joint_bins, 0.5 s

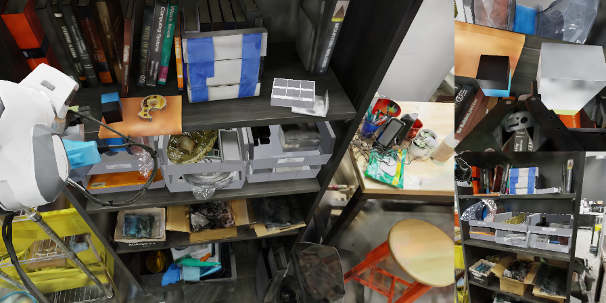R joints -24 -44 48 -105 32 120 -1, 402 418 581, 62 28 -73, -42 91 -1, 47. Camera -16 3 1053, 63 8 -77, 13 -99 1

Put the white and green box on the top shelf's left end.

73 153 185 170 115 128 143 22
